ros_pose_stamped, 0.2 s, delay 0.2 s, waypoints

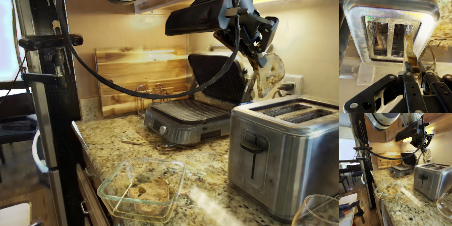R 597 -29 306, 65 1 -76, -7 100 -4, 12. Camera 217 -352 345, 46 84 -30, 87 -49 -2
pose: {position: {x: 0.5973, y: -0.0286, z: 0.3058}, orientation: {x: -0.038, y: 0.937, z: -0.007, w: 0.348}}
gripper: {position: 0.0120}

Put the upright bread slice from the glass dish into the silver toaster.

pose: {position: {x: 0.6193, y: -0.0352, z: 0.2949}, orientation: {x: 0.004, y: 0.934, z: -0.002, w: 0.358}}
gripper: {position: 0.0112}
